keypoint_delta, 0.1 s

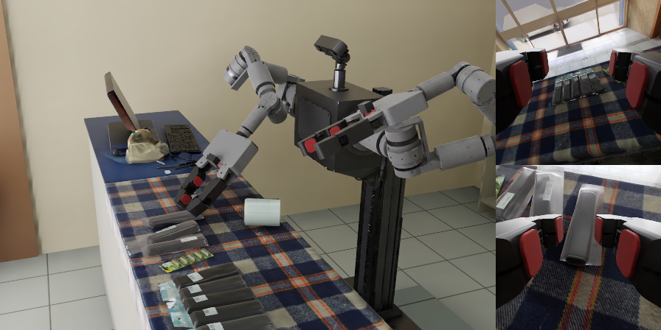R -195 739 1636, -60 67 -43, -58 1 81, 62. L 164 437 1318, -88 36 -30, -19 31 93, 106. Camera 786, 0 34 94, 100 0 0

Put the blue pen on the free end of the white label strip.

R495477498513499481486499519 L500500500
